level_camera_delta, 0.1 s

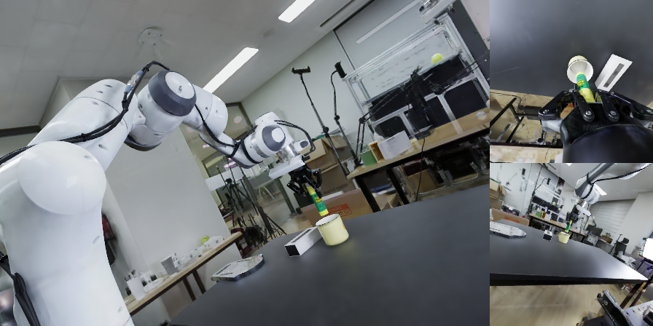R 209 153 1028, 13 98 16, -80 1 59, 30. Camera 333, 3 -7 100, 90 44 0

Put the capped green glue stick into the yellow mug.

R500546500501500500470
